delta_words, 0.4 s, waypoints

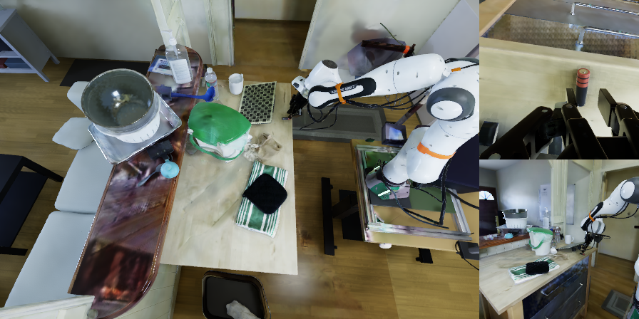R 272 971 767, -30 95 -1, 6 1 -100, 30. Camera 1014, 0 89 45, 100 0 0

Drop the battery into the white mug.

R left 11 down 28 near 1 ccw 1 tipleft 1 open 1
